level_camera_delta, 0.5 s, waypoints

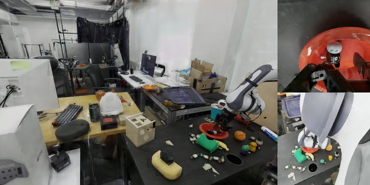R 548 552 781, -27 95 13, -2 13 -99, 42. Camera 603, 0 35 94, 100 -1 0

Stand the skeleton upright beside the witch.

R497522505502499498501
